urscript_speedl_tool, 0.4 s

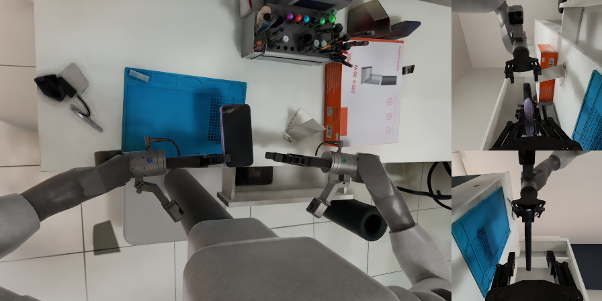R 325 620 -105, -98 10 15, -10 -99 5, 48. L 205 633 -104, 100 -5 4, 6 100 -6, 12. Camera 892, 31 94 -13, 95 -31 0

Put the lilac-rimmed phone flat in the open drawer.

speedl(in_tool([-0.015, 0.013, 0.020, -0.05, 0.00, 0.01]), a=5) # right
rq_move(87) # right
speedl(in_tool([-0.007, -0.011, 0.023, 0.03, 0.12, 0.00]), a=5) # left
rq_move(255) # left
